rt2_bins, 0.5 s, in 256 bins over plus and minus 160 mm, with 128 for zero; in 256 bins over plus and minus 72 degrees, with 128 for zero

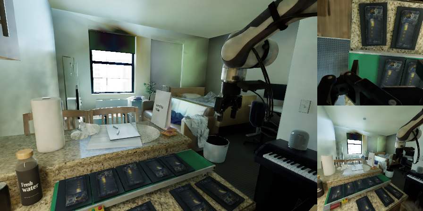R 391 -97 366, 4 -3 -100, -5 100 -4, 89. Camera -20 470 547, 85 -48 -20, -48 -87 4

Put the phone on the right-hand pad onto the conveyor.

0 128 125 45 128 129 128 0
